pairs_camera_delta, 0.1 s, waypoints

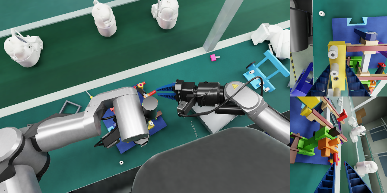R 58 -19 796, -91 -3 42, -28 -71 -65, 19. L -24 128 731, 3 35 94, -51 -80 31, 30. Camera 878, 0 -33 -94

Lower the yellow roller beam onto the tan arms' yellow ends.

R: position x=+0 y=-1 z=+0 rotation rx=-0.2 ry=+0.1 rz=-0.2 grip=-1 | L: position x=+3 y=-7 z=+3 rotation rx=+0.4 ry=-0.8 rz=+0.0 grip=-29
